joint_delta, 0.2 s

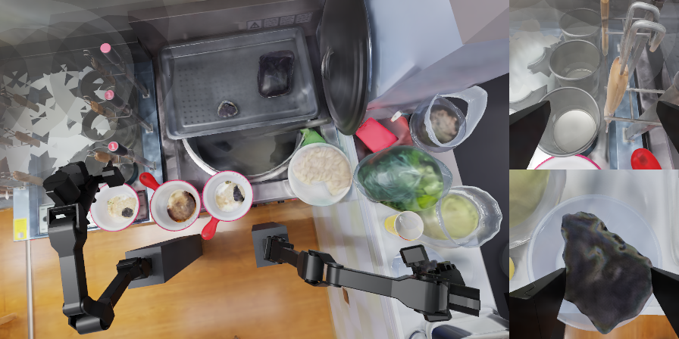R joints -108 105 124 -79 -4 -24, -120 -654 294, -9 -50 -86, -99 -7 15, 66. L joints 1 70 74 -44 -1 0, 354 259 281, 77 3 -64, 3 -100 0, 85. Camera 128 -202 1146, 16 -3 -99, -16 -99 0

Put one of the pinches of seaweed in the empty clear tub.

R502523510496503500501
